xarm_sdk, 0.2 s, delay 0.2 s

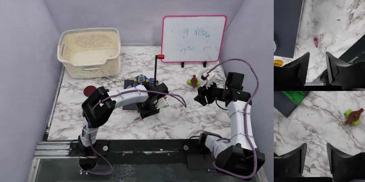R 233 -281 177, 57 48 -66, 65 -76 -1, 48. L 174 19 64, -1 -3 -100, -94 -35 2, 40. Camera -168 55 940, 49 -1 -87, -1 -100 1
right.set_servo_cartesian([233.0, -281.2, 176.8, -179.5, -48.3, 39.8])
right.set_gripper_position(445)
left.set_servo_cartesian([174.4, 18.7, 63.9, 178.6, -1.6, -69.3])
left.set_gripper_position(371)

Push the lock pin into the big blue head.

right.set_gripper_position(454)
left.set_servo_cartesian([174.2, 24.3, 58.2, 180.0, -0.1, -68.9])
left.set_gripper_position(370)
